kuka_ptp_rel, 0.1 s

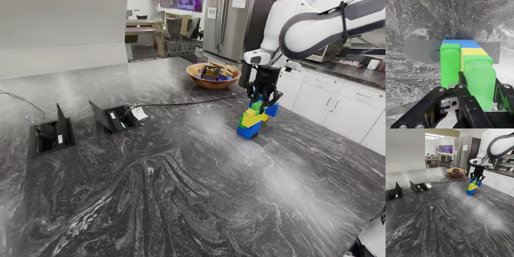R joints 3 -7 -12 -124 -1 117 -83, 506 -86 129, 1 -1 -100, -96 29 -1, 31. Camera 382 576 464, 43 -69 -57, -83 -55 4

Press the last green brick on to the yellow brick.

PTP_REL {A1 0.04, A2 -1.14, A3 0.10, A4 1.94, A5 -0.23, A6 -2.49, A7 0.07}
GRIP(0.0)
